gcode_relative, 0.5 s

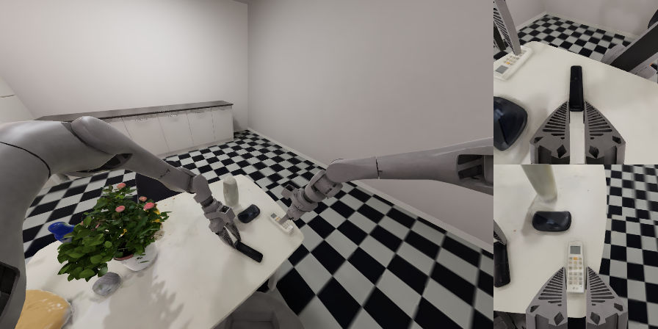R 499 -167 52, 25 23 -94, 67 -74 0, 50. L 398 76 20, -26 -47 -84, -88 48 0, 34. Base. Camera 49 24 678, 84 0 -54, 0 -100 0

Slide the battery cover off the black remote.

T1 G91 G1 X-1.3 Y1.5 Z3.3 A0.0 B0.2 C-0.2 S49.4
T2 G91 G1 X0.0 Y0.0 Z0.0 A0.0 B0.0 C0.0 S23.9
